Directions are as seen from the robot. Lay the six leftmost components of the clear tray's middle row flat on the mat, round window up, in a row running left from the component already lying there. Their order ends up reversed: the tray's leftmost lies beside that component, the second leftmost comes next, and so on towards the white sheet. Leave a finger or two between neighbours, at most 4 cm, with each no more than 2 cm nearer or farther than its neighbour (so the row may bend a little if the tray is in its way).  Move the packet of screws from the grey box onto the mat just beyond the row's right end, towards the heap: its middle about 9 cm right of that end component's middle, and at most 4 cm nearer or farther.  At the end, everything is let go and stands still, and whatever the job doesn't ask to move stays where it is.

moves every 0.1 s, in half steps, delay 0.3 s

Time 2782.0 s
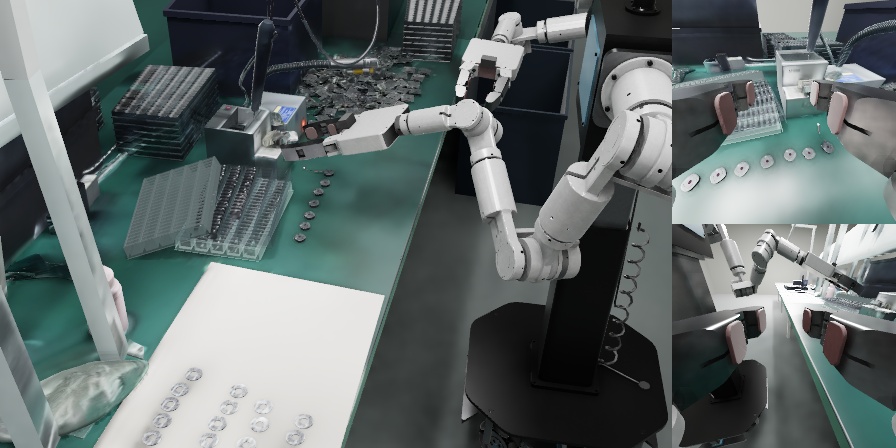C536 R594763749463514408407500537069e711742827 L479760690417539540545502589098e594767585 E500528

B503480499
B503480499
B503480500
B502481500
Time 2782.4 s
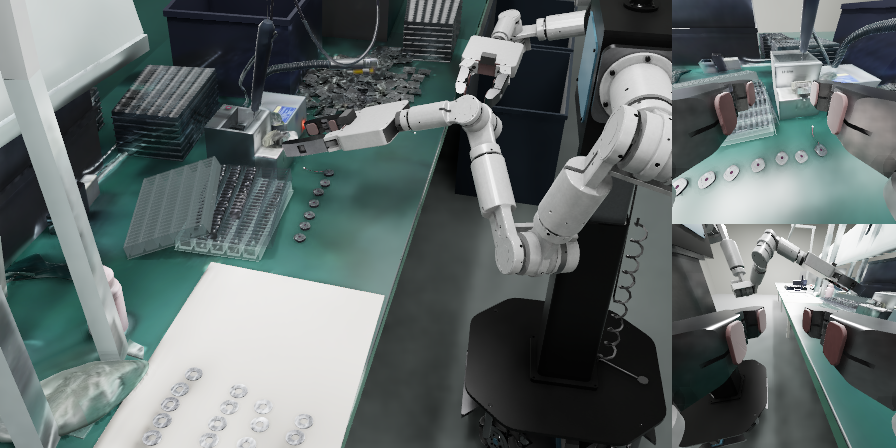C536 R594763754463514408407500537069e712742831 L479760695417539540545502589098e594767589 E500528

B502481499
B502481499
B503481500
B503481500
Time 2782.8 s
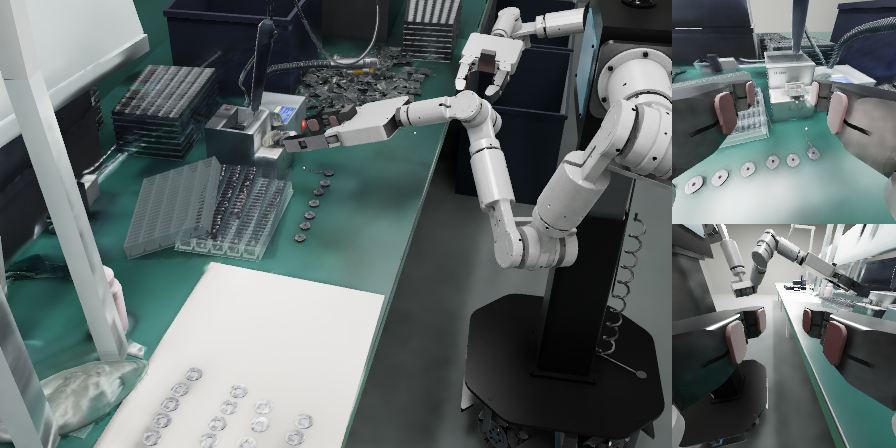C536 R595763759463514408407500537069e712742836 L480760700417539540545502589098e595767594 E500528

B503481499
B503481499
B502480500
B502480500
